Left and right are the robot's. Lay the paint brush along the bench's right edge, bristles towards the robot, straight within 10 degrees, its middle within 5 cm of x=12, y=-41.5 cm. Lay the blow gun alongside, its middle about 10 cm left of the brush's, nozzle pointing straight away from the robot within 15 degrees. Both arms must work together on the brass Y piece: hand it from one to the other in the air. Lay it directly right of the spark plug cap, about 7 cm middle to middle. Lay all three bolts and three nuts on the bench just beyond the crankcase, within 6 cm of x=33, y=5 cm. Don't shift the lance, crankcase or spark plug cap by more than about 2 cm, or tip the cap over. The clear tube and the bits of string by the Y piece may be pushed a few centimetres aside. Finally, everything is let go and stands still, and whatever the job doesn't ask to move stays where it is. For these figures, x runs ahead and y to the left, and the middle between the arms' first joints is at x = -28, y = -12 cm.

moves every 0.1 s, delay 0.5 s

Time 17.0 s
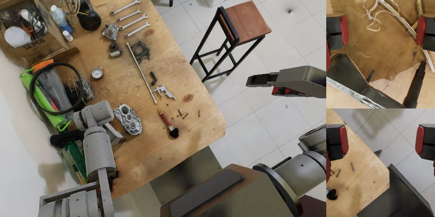C580 R606690308487596525595519474106e683591255 L434758266499600500435500576106e462617213

L498491498500502500464
L497490498500503501464
L494494501500505501500
L492499502500507500506
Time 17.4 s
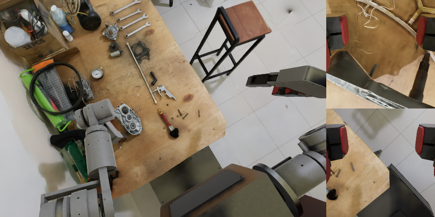C580 R606690308487596525595519474106e683591255 L436758267500600500440500580106e462617213

L489501503500510500500
L487501504500512500500e497510505
L492501502500507500500e504509505
L494501502500506500500
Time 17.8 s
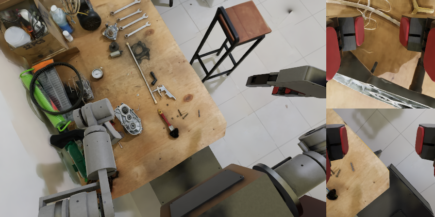C580 R606690308487596525595519474106e683591255 L434755267499600500444499583071e462616213

L492501504500509500505
L492501503500507500500
L492501502500506500500
L492501502500508500500e500510504
